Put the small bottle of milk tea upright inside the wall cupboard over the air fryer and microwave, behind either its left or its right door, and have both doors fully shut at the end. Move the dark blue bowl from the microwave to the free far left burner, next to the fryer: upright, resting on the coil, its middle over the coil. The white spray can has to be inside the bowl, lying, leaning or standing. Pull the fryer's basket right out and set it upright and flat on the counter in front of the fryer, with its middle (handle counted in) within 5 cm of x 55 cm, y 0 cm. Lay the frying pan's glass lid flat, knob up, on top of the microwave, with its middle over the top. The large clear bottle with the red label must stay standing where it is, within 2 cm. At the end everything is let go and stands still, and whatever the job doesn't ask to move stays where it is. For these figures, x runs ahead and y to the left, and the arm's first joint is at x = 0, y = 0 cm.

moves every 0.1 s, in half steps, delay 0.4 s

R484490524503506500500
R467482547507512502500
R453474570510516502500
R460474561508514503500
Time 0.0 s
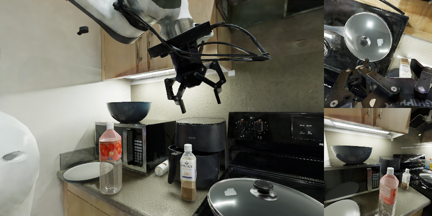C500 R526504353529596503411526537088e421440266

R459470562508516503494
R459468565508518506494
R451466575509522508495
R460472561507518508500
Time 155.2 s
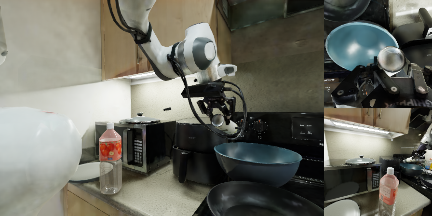C500 R557518400532589531430500571055e457433296

R570530476499496493490
R571524478498498491490
R566516482499498490490
R566508485499498490490
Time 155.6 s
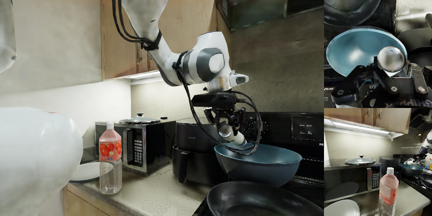C500 R561527396527591531428498569054e457434303

R566502482499500490490
R564498482499500490490
R559492486499500490490
R553490488501500492490
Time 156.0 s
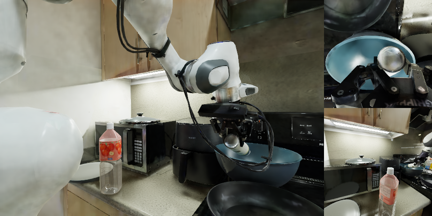C500 R565536393524592531426497567054e457435312

R550488491499500493490
R549488489499500493490
R549488489500500494490
R545486490
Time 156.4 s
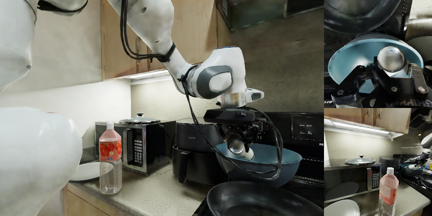C500 R568540391525592530425498567054e457436318

R542480493
R539476496502500493490
R536474498502500493490
R534472497502500493490
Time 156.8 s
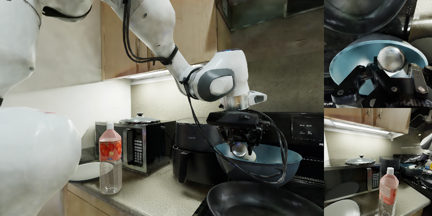C500 R570542390525592530425499566054e458437321

R534472497503502495490
R531476496
R521484497
R510494499
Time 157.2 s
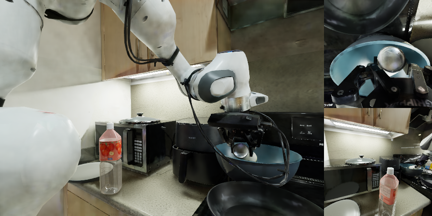C500 R571542389525592529425499566054e458438322

hold
R497504503
R496504501
hold
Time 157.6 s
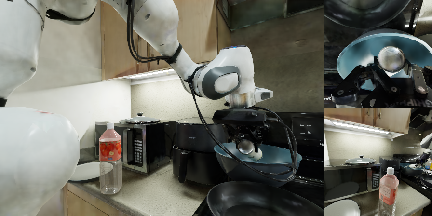C500 R575539389527591530425500567054e459438322

hold
hold
hold
R497516500
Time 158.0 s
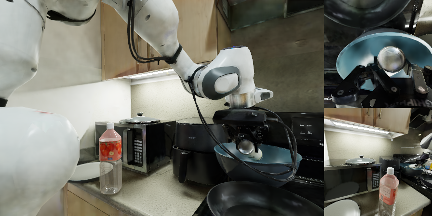C500 R575539389527591530425500566054e459438322

R497530500
R497534500
R499540498
R500538497
R502534499
R503530497
